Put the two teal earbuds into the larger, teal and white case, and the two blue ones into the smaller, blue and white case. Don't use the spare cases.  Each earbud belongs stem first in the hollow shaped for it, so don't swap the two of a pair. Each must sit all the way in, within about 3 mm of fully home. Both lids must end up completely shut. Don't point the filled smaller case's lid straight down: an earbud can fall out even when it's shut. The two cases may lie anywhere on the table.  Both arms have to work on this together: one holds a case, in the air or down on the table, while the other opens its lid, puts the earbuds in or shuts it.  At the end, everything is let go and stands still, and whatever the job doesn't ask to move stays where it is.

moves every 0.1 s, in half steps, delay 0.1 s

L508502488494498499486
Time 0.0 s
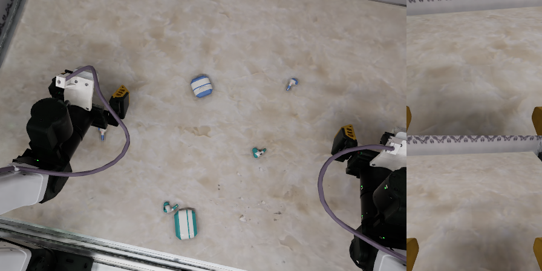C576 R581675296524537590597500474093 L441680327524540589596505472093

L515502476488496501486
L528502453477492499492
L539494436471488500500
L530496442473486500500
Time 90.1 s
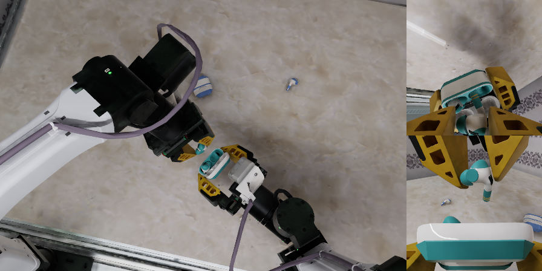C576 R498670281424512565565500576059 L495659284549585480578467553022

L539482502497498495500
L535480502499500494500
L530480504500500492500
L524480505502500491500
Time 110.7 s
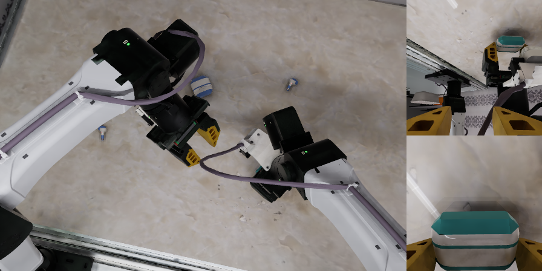C576 R533695278494600508568498573059 L497656282550576458566499575029

R517522455481498490532
R517520455481498490521
R516522453479498490500
R515518458481498490500
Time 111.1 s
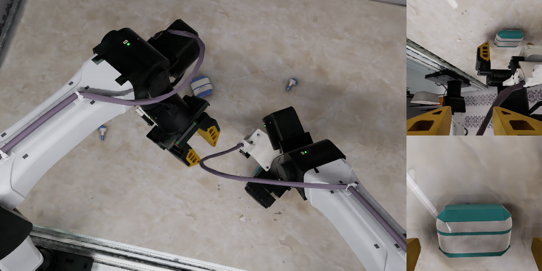C576 R533695278494600507568498573090 L497656282550576458566499575029

R514514462484500491500
R511506469486500493500
R508502480491500496500
R506500489
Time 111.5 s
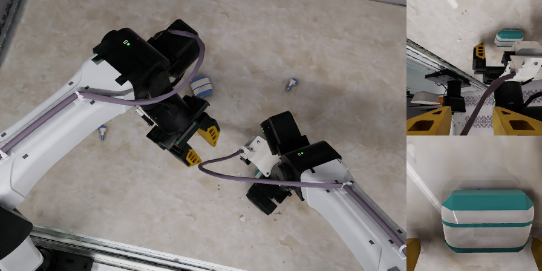C576 R535697274498600501567501574090 L497656282550576458566499575029

R501500496
hold
hold
hold
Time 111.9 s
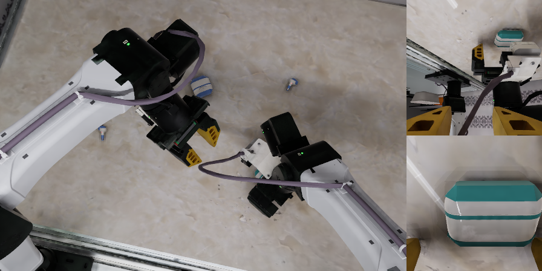C576 R535697272499600499567502574090 L497656282550576458566499575029

hold
R498494502
R498490502
R498478502
R499466504
R498454509
R495440515507500503500
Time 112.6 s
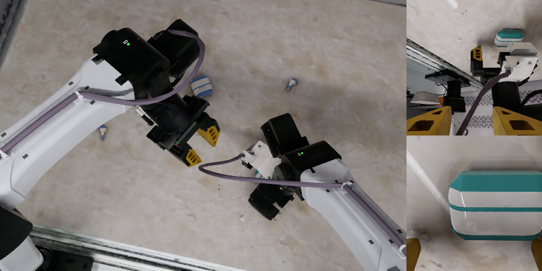C576 R536697271500600496567503574090 L497656282550576458566499575029

R495436526511504504491
R498434529513508503491
R503440549515522505482
R509448568517536504482
